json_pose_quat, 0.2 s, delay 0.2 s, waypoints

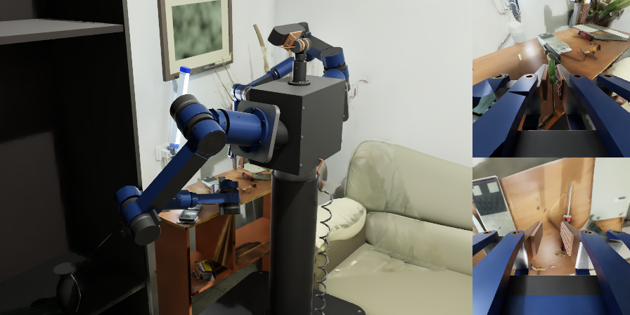R 386 -284 60, 0 0 -100, -41 -91 0, 28. L 274 -11 54, 60 -64 -48, -73 -69 1, 11. Camera -809 1382 844, 55 -76 -34, -81 -59 0
{"right": {"position": [0.386, -0.284, 0.060], "rotation": [0.000, -0.978, 0.209, 0.002], "gripper": 0.028}, "left": {"position": [0.274, -0.011, 0.054], "rotation": [0.205, 0.791, -0.338, 0.467], "gripper": 0.011}}

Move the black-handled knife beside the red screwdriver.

{"right": {"position": [0.393, -0.225, 0.060], "rotation": [0.001, -0.976, 0.217, 0.001], "gripper": 0.030}, "left": {"position": [0.298, -0.031, 0.062], "rotation": [0.203, 0.791, -0.333, 0.471], "gripper": 0.000}}
